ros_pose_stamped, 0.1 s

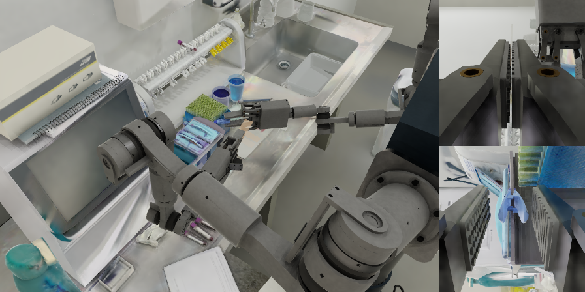R 512 -104 115, 72 70 0, 0 0 -100, 28. L 398 14 206, 16 -99 0, 1 0 -100, 1. Camera 15 649 961, 39 -55 -73, -82 -58 0
right_pose: {position: {x: 0.5124, y: -0.1037, z: 0.1151}, orientation: {x: -0.652, y: 0.274, z: -0.277, w: 0.651}}
right_gripper: {position: 0.0275}
left_pose: {position: {x: 0.3982, y: 0.0135, z: 0.2063}, orientation: {x: -0.054, y: 0.706, z: -0.703, w: 0.059}}
left_gripper: {position: 0.0008}

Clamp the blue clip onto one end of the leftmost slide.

right_pose: {position: {x: 0.5123, y: -0.1038, z: 0.1150}, orientation: {x: -0.650, y: 0.276, z: -0.275, w: 0.652}}
right_gripper: {position: 0.0221}
left_pose: {position: {x: 0.3981, y: 0.0135, z: 0.2063}, orientation: {x: -0.054, y: 0.706, z: -0.704, w: 0.059}}
left_gripper: {position: 0.0000}
